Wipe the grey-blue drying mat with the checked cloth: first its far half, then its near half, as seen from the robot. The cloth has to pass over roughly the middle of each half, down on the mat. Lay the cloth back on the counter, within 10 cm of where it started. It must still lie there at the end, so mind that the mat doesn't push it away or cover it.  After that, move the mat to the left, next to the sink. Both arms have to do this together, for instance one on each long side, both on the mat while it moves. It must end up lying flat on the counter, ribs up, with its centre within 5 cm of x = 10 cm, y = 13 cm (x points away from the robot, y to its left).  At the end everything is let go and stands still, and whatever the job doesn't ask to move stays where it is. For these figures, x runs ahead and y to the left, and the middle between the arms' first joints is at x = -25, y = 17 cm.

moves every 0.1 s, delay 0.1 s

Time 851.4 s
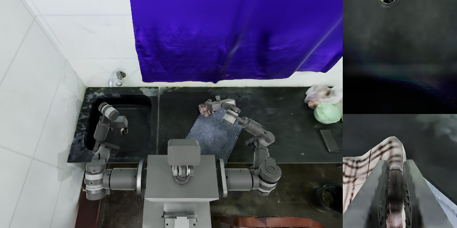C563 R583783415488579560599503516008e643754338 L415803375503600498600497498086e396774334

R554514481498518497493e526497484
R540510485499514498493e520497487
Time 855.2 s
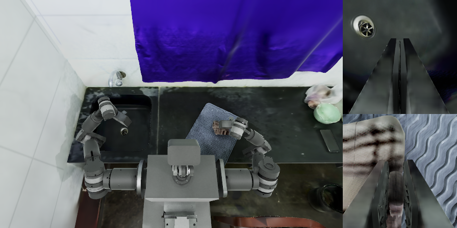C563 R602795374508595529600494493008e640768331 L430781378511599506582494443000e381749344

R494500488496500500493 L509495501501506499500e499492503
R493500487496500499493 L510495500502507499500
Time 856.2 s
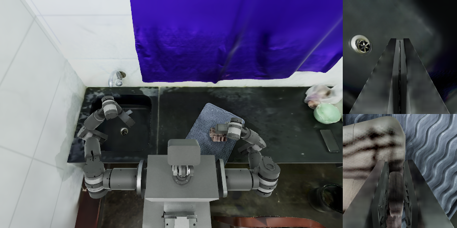C563 R596795363509598516599491494008e633766335 L438777378515599507568495427000e385746348

R493500491498499500493e502492505 L508497500501505499500
R493500491497499499493e503490506 L509497500501505499500
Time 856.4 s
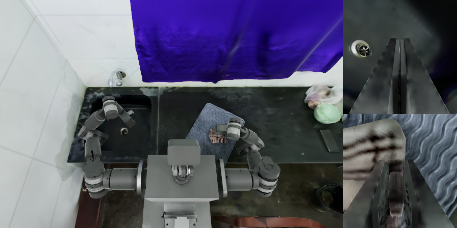C563 R594795361509599514599491494008e632766336 L440776378516598507565495424000e386746348

R493499490497500499493 L510497501501507500500e502494503
R491499489497500500493 L510497501501507500500e502494503
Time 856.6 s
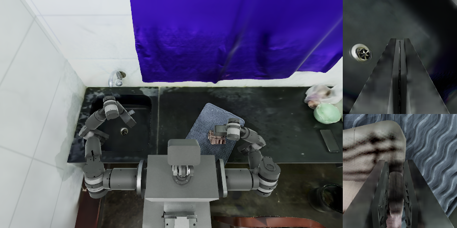C563 R592795359510599512599491495008e632764337 L442776378517598507561495421000e386745349

R493500491497500500493 L508498500501505499500
R493500491497500499493e499492506 L509498500501506499500
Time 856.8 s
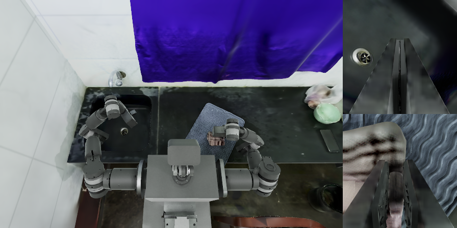C563 R591795357510599510599491495008e630764338 L444775378517598507558496419000e387744350

R491499490e499489507 L510498500502507499500
R490499490498499499493 L511497500502507499500
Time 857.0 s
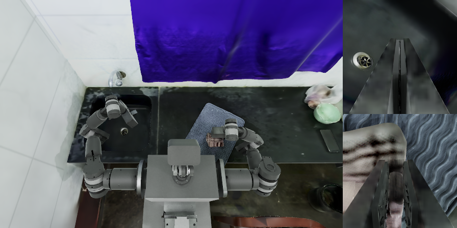C563 R589795354511599507599490494008e629763339 L447775378519598507553496415000e388744350

R492500492 L508498500501506499500
R491500493498500500493 L508498500501506499500
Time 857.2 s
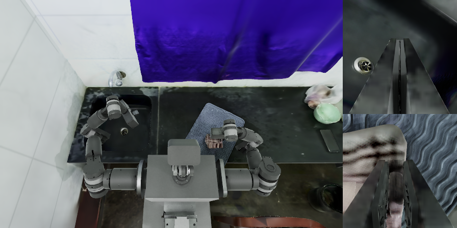C563 R587795353511599506599489495008e628762340 L448774378520598508549497413000e389744350

R490499492e495493505 L510498500501507500500
R489499492498500500493e495492506 L511498501501507500500
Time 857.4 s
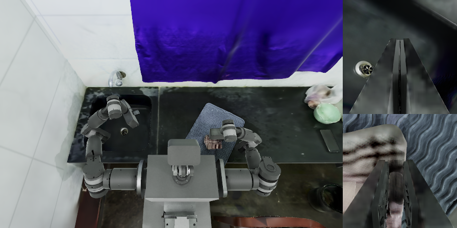C563 R585795351511599505599489495008e627762341 L450774378520598507545497411000e390743351

R491499494 L509499501501505499500
R490500495 L509499500501506499500
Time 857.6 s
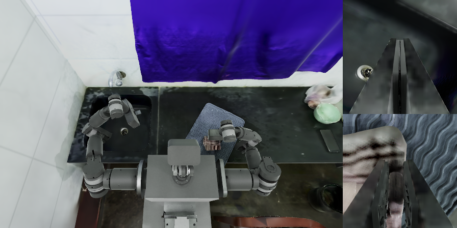C563 R583795350511599504599489495008e626761342 L452773378521598507541498409000e391743352

R488500495 L510499500502507499500
R487499495499500500493 L511499500502508499500
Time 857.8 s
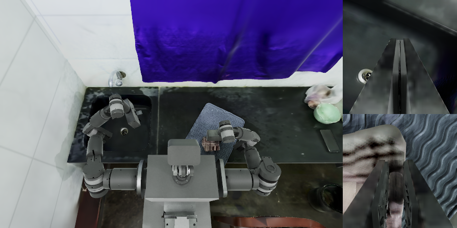C563 R581795349511599503599489495008e623761342 L454773378522597507536498407000e392743352

R489499496 L508500500501506499500
R490497499500500501493e496493504 L503500500
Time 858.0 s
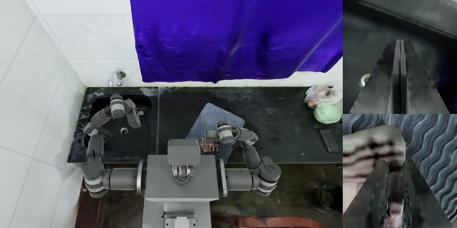C563 R578794348511599503599489495008e621760343 L456773378523597507531499405000e393743352

R489494502501500502493e496492505
R487493503501500502493 Le505503501
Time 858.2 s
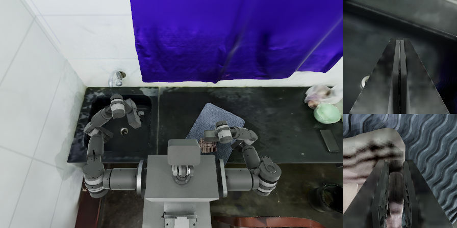C563 R576793348510599503599490495008e619759344 L457773378524597507530499405000e394743353

R491495501 Le505504501
R494494505501500502493
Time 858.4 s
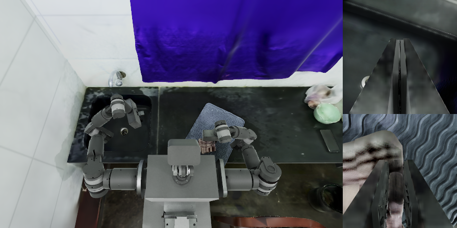C563 R574792348509600503599491495008e619758345 L457773378524597506530499404000e394744353

R495493509502500503493
R495492511502501503493
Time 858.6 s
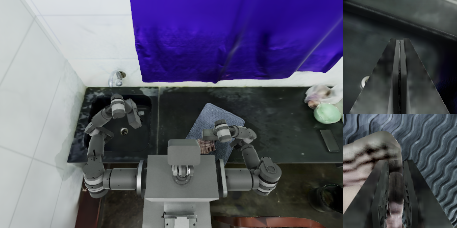C563 R573791349508600504600493495008e618757345 L457773378524597506530499404000e394744353

R496494509
R497493509502500502493
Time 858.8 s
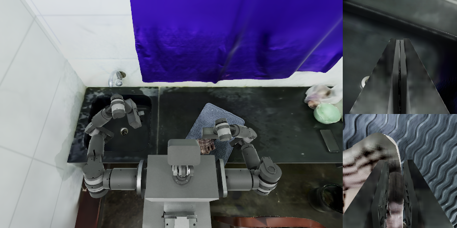C563 R572789352506600505600494494008e618755346 L457773378524597506530499404000e394744353

R498492510502500503493
R498492510502500503493e498500500
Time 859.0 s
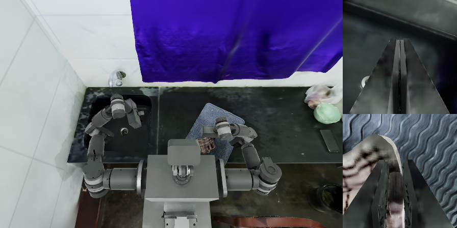C563 R571788353504600507600496495008e618755346 L457773378524597506530499404000e394744353

R499493508e497501500
R499493506501500502493
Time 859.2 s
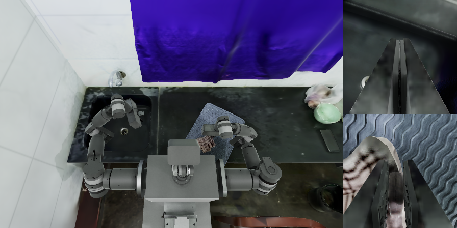C563 R571786356502600508600498494008e618754346 L457773378524597506530499404000e394744353

R500492506502500502493
R500493506502500502493
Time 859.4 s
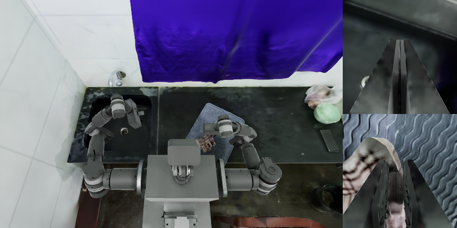C563 R571785357501600509600500494008e618754346 L457773378524597506530499404000e394744353

R500494505501499502493
R500494504501500502493
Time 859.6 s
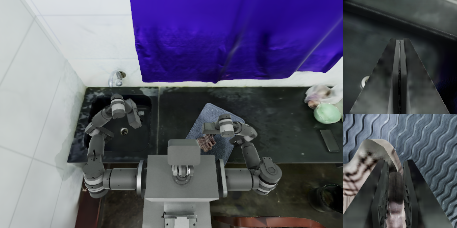C563 R571783358499599510600501495008e619753347 L457773378524597506530499404000e394744353

R500495504
R500496503500500501493
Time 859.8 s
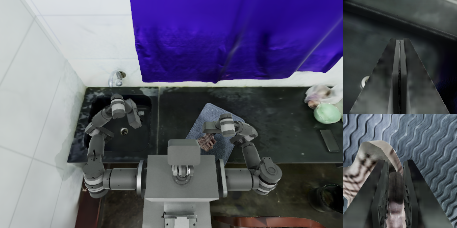C563 R571782359498599511600502495008e619753347 L457773378524597506530499404000e394744353

R500496502500499502493e498503499
R500496502e498504499
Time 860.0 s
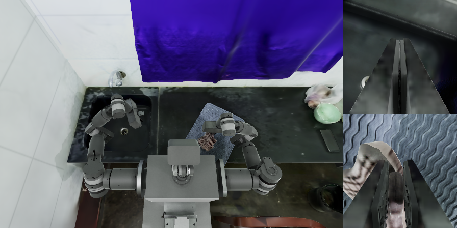C563 R571781360497599511600503495008e619753347 L457773378524597506530499404000e394744353

R500496502501500501493
R500497502
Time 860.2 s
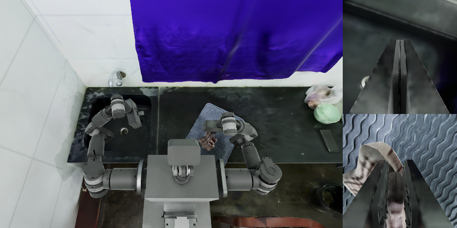C563 R571780360496599512600504495008e619753347 L457773378524597506530499404000e394744353

R500497502501500501493 Le505503501
R500497502 Le505503501
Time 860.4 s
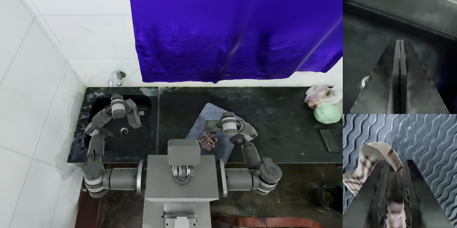C563 R571780360496599512600505495008e619753347 L457773378524597506530499404000e395744353

R500497502
R500498501500500501493
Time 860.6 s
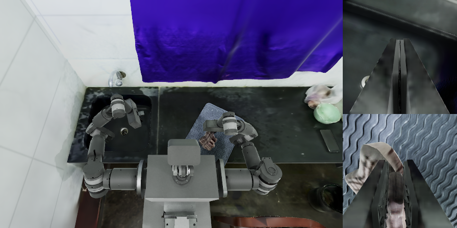C563 R571780361495599512600505495008e619753347 L457773378523597506530499404000e395745353

R500498501
R500498501
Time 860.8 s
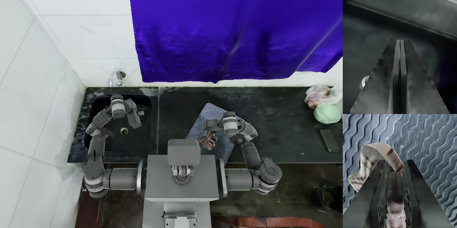C563 R571779361495599513600506495008e619752347 L457773378523597506530499404000e395745353

R500498501501500501493
R500498501
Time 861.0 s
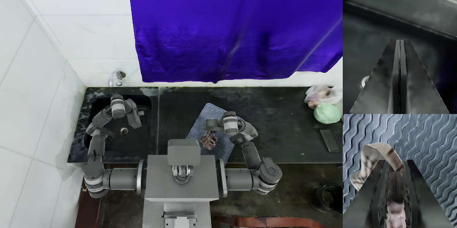C563 R571779361494599513600506495008e619752347 L457773378524597506530499404000e395745353

R500498501
R500498501500500501493
